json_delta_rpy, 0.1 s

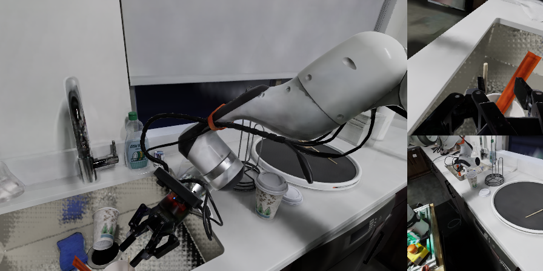R 458 583 36, -39 85 -35, 88 45 14, 39. Camera 135 556 462, 84 -36 -41, -37 -93 4

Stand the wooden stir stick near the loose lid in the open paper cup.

{"arm": {"position": {"x": 4.8, "y": -8.8, "z": 8.8}, "rotation": {"roll": -0.3, "pitch": 0.0, "yaw": -0.2}, "grip": 0.44}}
